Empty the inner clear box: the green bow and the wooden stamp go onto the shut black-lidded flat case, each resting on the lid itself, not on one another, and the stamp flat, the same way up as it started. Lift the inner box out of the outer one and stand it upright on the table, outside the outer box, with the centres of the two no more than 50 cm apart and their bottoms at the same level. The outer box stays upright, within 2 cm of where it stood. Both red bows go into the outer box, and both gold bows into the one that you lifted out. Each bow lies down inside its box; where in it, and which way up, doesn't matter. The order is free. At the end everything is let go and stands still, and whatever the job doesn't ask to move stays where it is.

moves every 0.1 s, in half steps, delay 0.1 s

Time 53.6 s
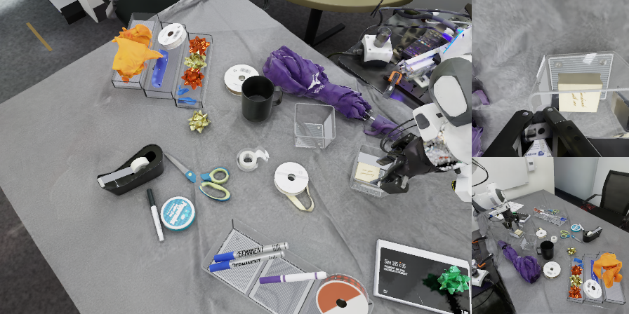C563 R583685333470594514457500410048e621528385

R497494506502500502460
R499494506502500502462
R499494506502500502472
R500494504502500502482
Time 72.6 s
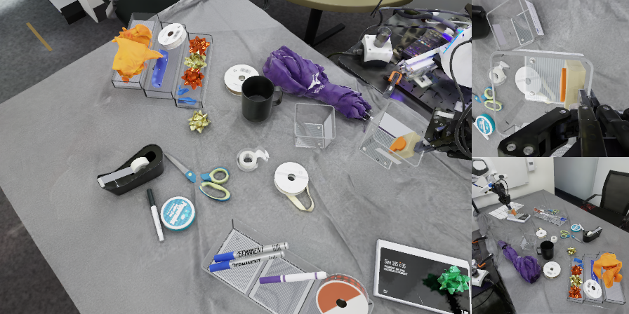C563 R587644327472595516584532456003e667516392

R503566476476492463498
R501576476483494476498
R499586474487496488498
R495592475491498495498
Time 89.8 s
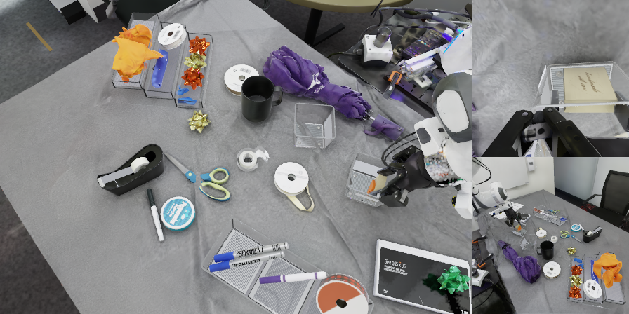C563 R582685326470594516454501411059e620530381

R502494504
R501496506
R503498506
R505500507
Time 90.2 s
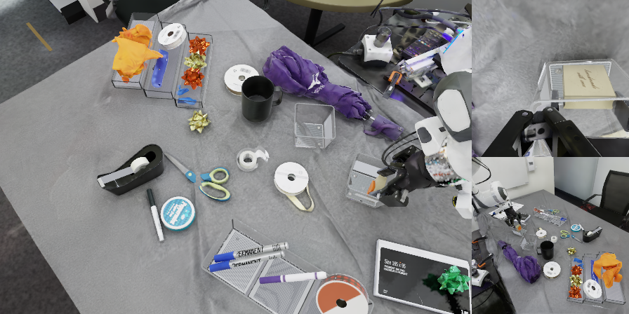C563 R582685326470594516454500411059e621529381

R505500507
R503500506
R502500504
hold
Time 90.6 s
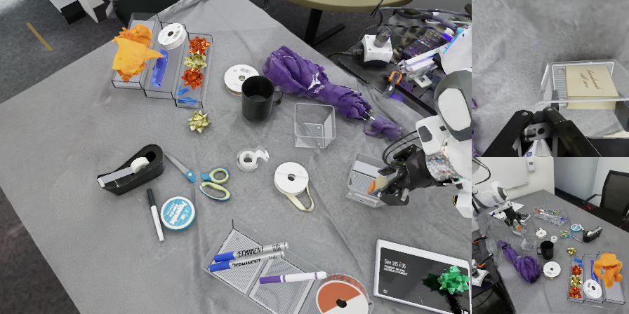C563 R583685327470594516453501411059e621529381

hold
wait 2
R500500500500498500460
R500500500500498500460
R500500500500498500460
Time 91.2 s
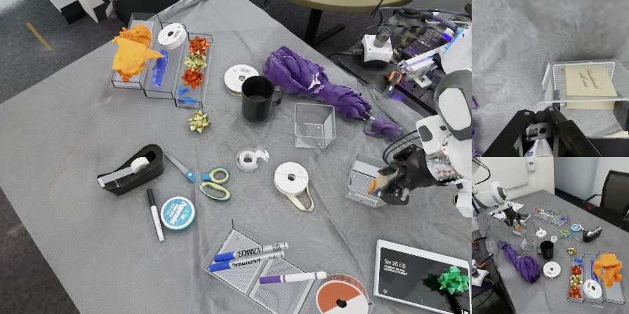C563 R583684327470594516453500411049e621529381

R500500500500498500460
R498500500500500500460
R498500500500500500460
hold
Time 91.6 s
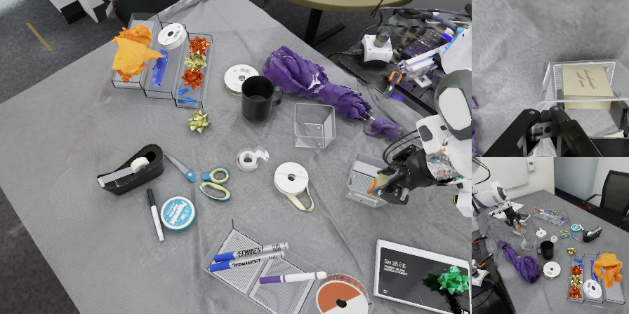C563 R583684327470594516453500411049e622528382

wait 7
R504484504
R507470509
R509446509
R511426511
R507410511
R504400515
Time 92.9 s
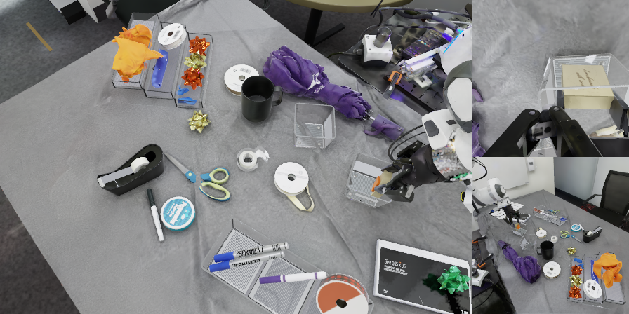C563 R584677326471594516453500412049e628524385

R501398510498498498490
R501398506497498492490
R498410498490500481490
R497422492485502470490
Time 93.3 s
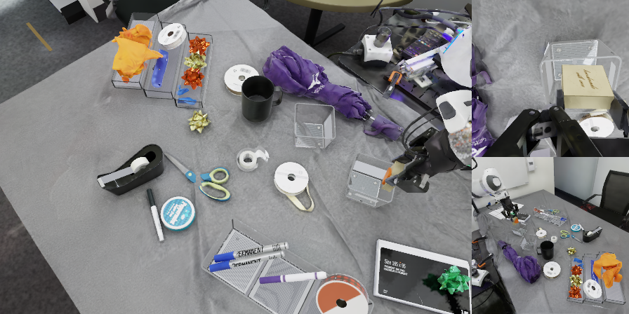C563 R584663325476596513453500412049e638519391

R499442472482502462490
R499458456478502459490
R502474430478500459490
R502484412478500459490
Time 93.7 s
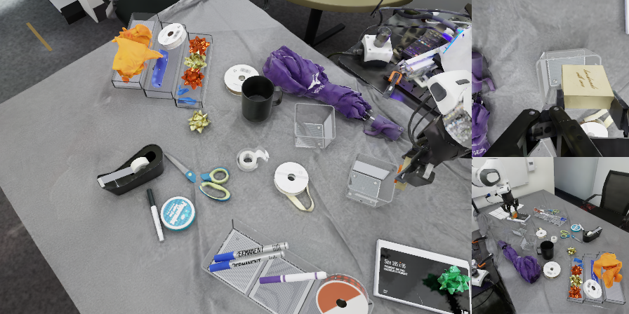C563 R584654321494600502451499413049e643517393

R501494400480500460490
R502506392482502460490
R501514387481502458490
R499520385479502455490
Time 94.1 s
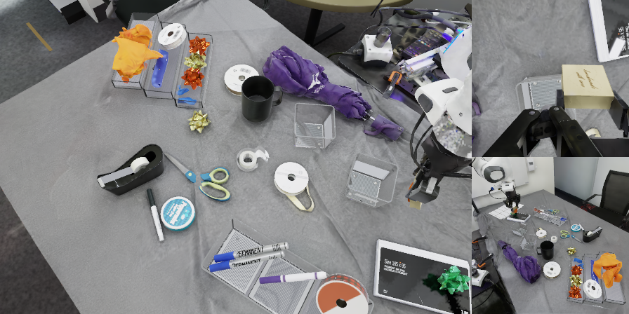C563 R586652308510599493450499413049e637519391

R499526387477504451490
R497532387476504449490
R496542393474504447490
R495550399470504446490
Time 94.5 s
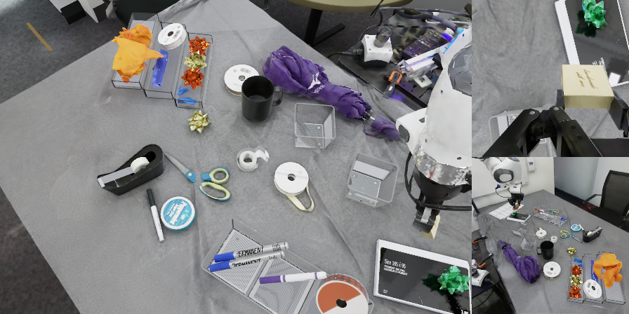C563 R588655295530594482449500414049e624525387

R494562411470504446490
R493568421468506446490
R491572435472506448490
R490568445473506455490
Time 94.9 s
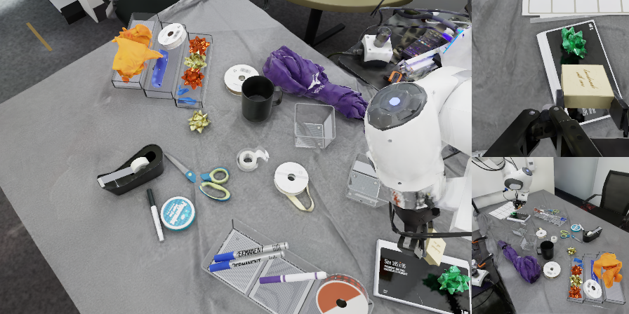C563 R589663286550581470448500415049e609536384

R489560452476504461490
R491542459481504472490
R492532463485504476490
R494524467488504479490
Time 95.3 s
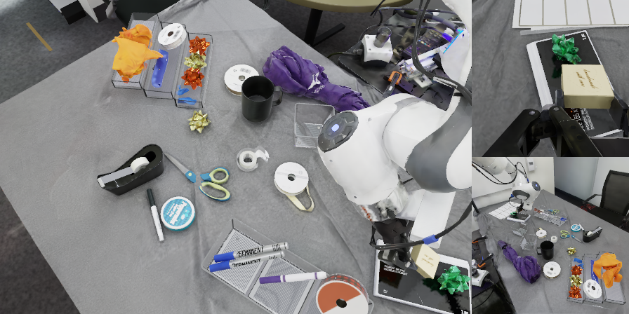C563 R588671282560571462447500415049e599547384

R493520473490504481490
R493520477490504483490
R492522479490504483490
R492522481490504483490
